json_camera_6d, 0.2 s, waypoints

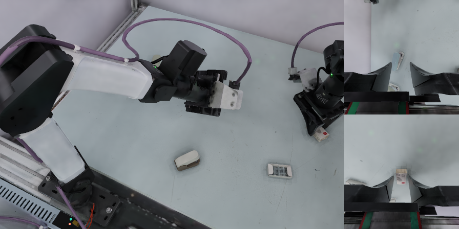R 402 33 811, -5 50 86, 89 -38 27, 44. L 106 -49 771, 74 13 66, -17 98 0, 54. Camera 704, 0 -57 -82
{"right": {"position": [0.402, 0.033, 0.811], "rotation": [-0.461, -0.777, 0.428, 0.886, -0.376, 0.272], "gripper": 0.044}, "left": {"position": [0.106, -0.049, 0.771], "rotation": [0.645, 0.117, -0.755, -0.173, 0.985, 0.005], "gripper": 0.054}}

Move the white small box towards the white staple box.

{"right": {"position": [0.404, 0.036, 0.813], "rotation": [-0.454, -0.780, 0.431, 0.889, -0.366, 0.274], "gripper": 0.044}, "left": {"position": [0.106, -0.049, 0.771], "rotation": [0.645, 0.117, -0.755, -0.173, 0.985, 0.005], "gripper": 0.054}}
